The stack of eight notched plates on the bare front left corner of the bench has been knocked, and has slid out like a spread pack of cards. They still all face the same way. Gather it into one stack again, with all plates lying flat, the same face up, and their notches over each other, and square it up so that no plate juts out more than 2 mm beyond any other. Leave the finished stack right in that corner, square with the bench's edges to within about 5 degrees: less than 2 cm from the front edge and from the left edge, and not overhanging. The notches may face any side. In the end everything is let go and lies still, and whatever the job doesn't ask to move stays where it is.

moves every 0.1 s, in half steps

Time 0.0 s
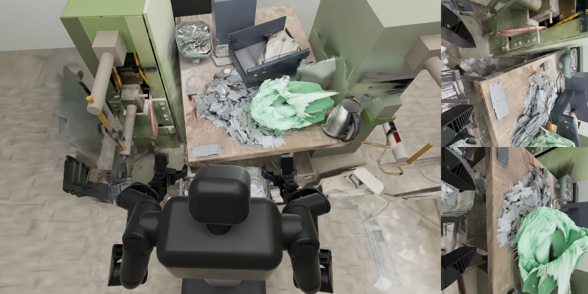C561 R558777389489557582599500513095e578769270 L446781391515559579598499482095e418769275

L515512518484498499500
L528522538469496497500
L533506564471496497500
L526526559459496498500e424474670
L533532564451496496500e409454679
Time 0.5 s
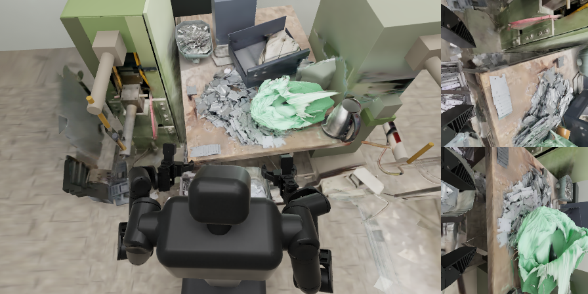C561 R558777389489557582599500513095e578769270 L454786398516572567598493484095e418772299

L531540566443494497500e413436678
L524550563441492501500e430424667
L521548557450494504500e454422641
L524540549460496502500
L525536545464498500500
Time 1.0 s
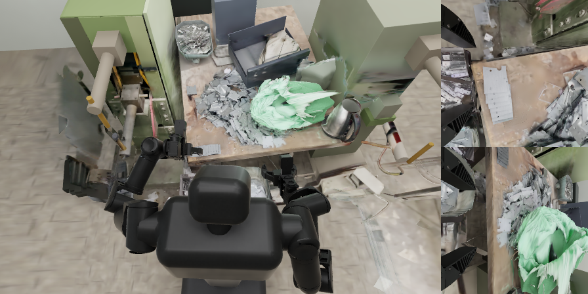C561 R558777389489557582599500513095e578769270 L461795410516592535599486493095e406758331

L527534540467498499500e519446590
L520528535472496500500e520448576
L513522528478498502500
L507512517488498500500
L508512511490498500500
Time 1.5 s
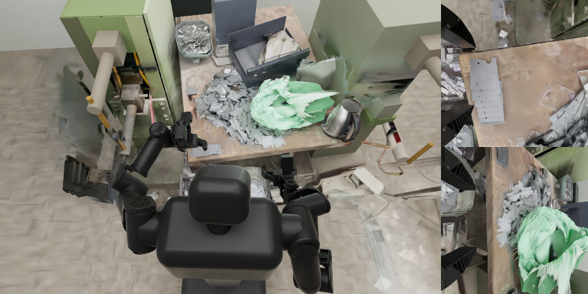C561 R558777389489557582599500513095e578769270 L466802417516598513599484499095e412748348

L508516511488498500500e503464532
L510514511490500500500e499458535
L496510513492500503500
L501510508492500501500
L507508507492500499500
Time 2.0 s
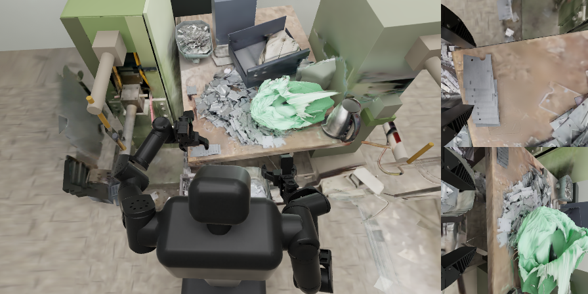C561 R558777389489557582599500513095e578769270 L468806419517598504599483501095e414742354

L508508509492498499500e508468525
L506508509492498499500e504464526
L493504507
L496502503
hold
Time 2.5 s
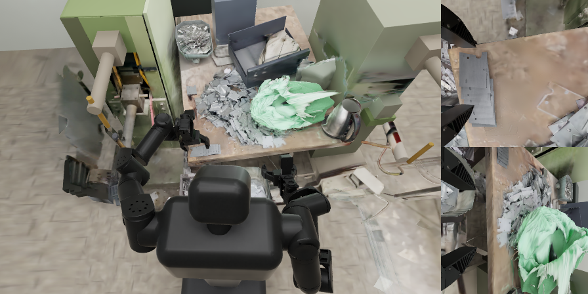C561 R558777389489557582599500513095e578769270 L468807421517598500598483502095e416737358

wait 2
L502506498
L499510496
L499514494500498500500
L499512496
L498512498e488492500
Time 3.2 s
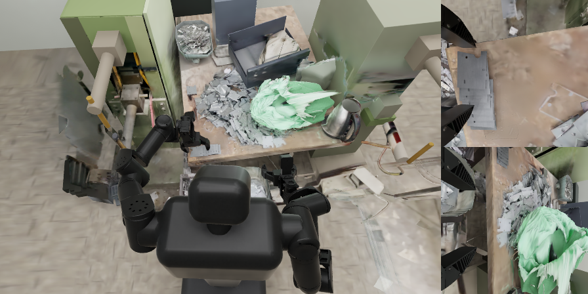C561 R558777389489557582599500513095e578769270 L469809420518598500598482503095e416738357

L498512500e490488502
L494510501
L498508500
L498508500
L500508500
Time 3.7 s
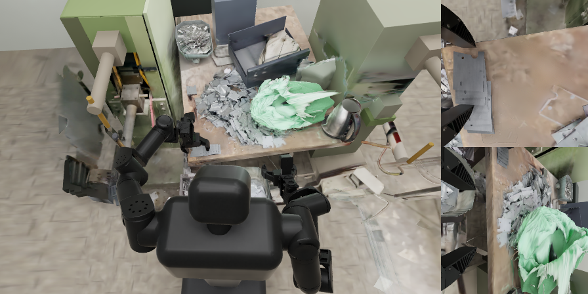C561 R558777389489557582599500513095e578769270 L468811420517598500598483503095e415737358

L500508500
L500508498
L500508498
L500500500
hold
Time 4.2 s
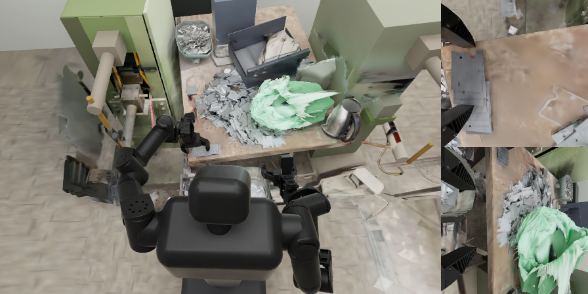C561 R558777389489557582599500513095e578769270 L468812420518598501598482503095e415737358

hold
hold
L508502501
L516504501
L523504502500498500500
L523504502
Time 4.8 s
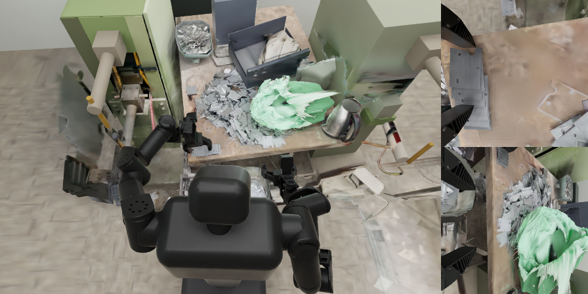C561 R558777389489557582599500513095e578769270 L471812421517598501598483504095e417737358

L520504501
L512504500
L510504498500498500500
L514504500
L518504497
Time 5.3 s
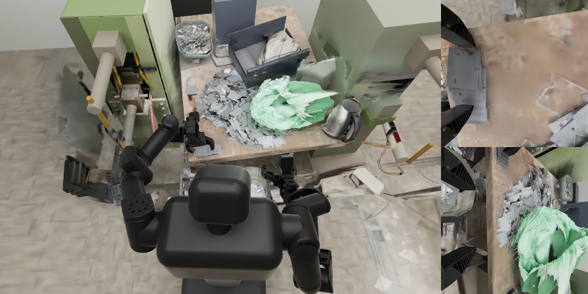C561 R558777389489557582599500513095e578769270 L475812422517599501598483505095e419737359

L518502497
L514504498500498500500e501494504
L510504498e499492504
L504504497
L502502498
